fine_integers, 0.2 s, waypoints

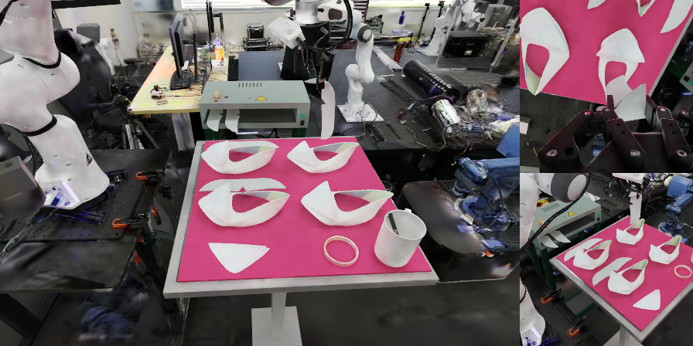R 718 101 326, 17 9 -98, -28 96 4, 41. Camera 531 -680 632, 2 78 -63, 100 -4 0
71789,10150,32564,-4168,29304,1026,4130

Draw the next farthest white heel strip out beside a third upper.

77453,6073,30833,-368,29601,395,185
